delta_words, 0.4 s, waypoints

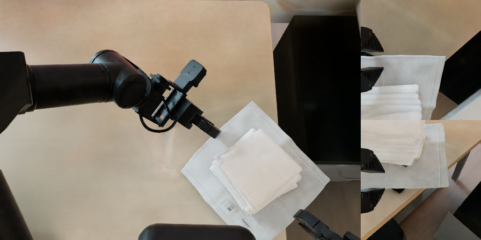R 305 811 -18, -37 80 48, 57 60 -56, 28. L 89 835 219, 56 82 -13, 54 -48 -69, 27. Camera 962, 0 96 28, 100 0 0

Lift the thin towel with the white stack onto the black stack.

R right 49 up 32 near 13 tipaway 0 open 1 L left 36 up 33 away 24 tipaway 0 open 1
